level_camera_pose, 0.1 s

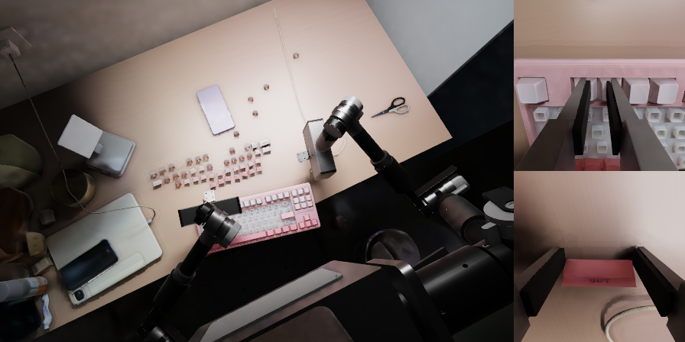R 170 1024 268, -3 100 -1, -20 0 98, 48. L -120 995 113, -4 99 14, 97 0 23, 10. Camera 1042, 0 97 23, 100 0 0
R543756317497600499480500598048 L470749278496599514597500523010

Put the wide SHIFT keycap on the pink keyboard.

R542750317495600499484500599042 L470749278497599514597500523010
